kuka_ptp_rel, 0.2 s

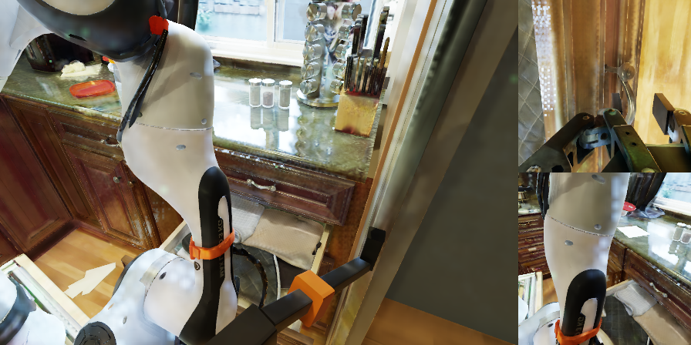R joints -21 42 -19 -154 135 128 87, 235 -175 -266, 51 7 -86, -85 -15 -51, 36. Camera 57 -448 413, 67 44 -60, 55 -84 0

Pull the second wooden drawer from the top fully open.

PTP_REL {A1 0.03, A2 -9.00, A3 -0.08, A4 -3.17, A5 -3.31, A6 5.35, A7 3.07}
GRIP(75.7)
